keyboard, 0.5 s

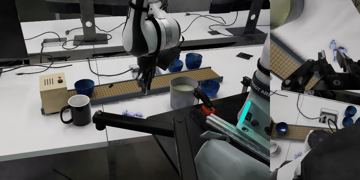R 43 547 857, 0 100 5, -49 4 -87, 30. Camera 667, 0 54 84, 100 0 0

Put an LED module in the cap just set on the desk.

> a13 f22 s4 k1 e3
